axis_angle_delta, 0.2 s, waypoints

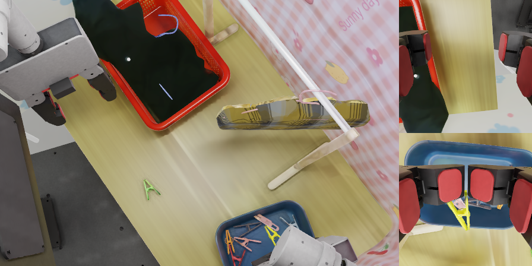R 518 -283 112, -1 0 -100, -100 -10 1, 2. L 170 192 225, 2 -9 -100, -99 -13 0, 106. Camera 353 -145 1187, 6 19 -98, 96 -29 0

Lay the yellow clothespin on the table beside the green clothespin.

right position: -1.1 2.2 -0.2; rotation: -0.50 -0.79 -0.36 1.1; gripper: 0.0
left position: 0.0 0.0 0.0
